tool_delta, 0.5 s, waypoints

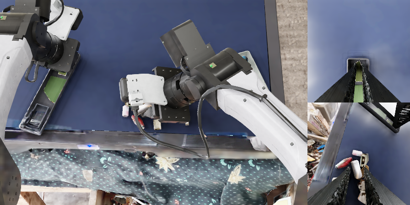R -52 814 459, -60 78 15, -10 -27 96, 32. L -222 816 581, 15 90 40, 94 -1 -34, 15. Camera 940, -4 87 50, 100 5 0

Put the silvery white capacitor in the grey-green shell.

R499499501500499500485 L501500500500501500515
